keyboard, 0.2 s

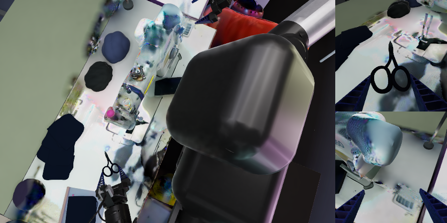R 122 701 575, -80 60 -8, -11 -2 99, 103. L -245 810 -116, -34 46 82, 93 8 35, 73. Camera 899, 0 98 18, 100 0 0

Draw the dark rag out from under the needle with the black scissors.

L> a15 f1 w27 i3 e5 j3 x41
